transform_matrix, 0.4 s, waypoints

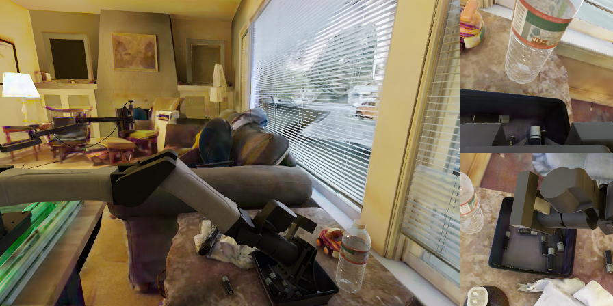R 673 -107 29, 79 -26 -55, -9 -94 32, 21. Camera 347 -487 500, 27 93 -26, 96 -27 3
matrix: 0.606 -0.087 0.791 0.673 0.206 -0.943 -0.261 -0.107 0.768 0.321 -0.553 0.029; gripper: 0.021

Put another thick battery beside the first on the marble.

matrix: 0.610 -0.085 0.788 0.670 0.202 -0.945 -0.258 -0.104 0.767 0.316 -0.559 0.023
